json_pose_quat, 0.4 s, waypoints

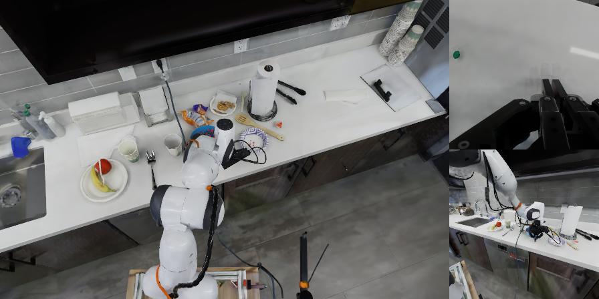R 583 -154 27, -1 0 -100, -52 85 1, 6. Camera -52 -147 1360, 47 -1 -88, -1 -100 0
{"arm": {"position": [0.583, -0.154, 0.027], "rotation": [0.006, 0.271, -0.963, -0.003], "gripper": 0.006}}

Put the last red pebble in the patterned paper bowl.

{"arm": {"position": [0.637, -0.245, 0.080], "rotation": [-0.006, 0.273, -0.962, 0.007], "gripper": 0.000}}
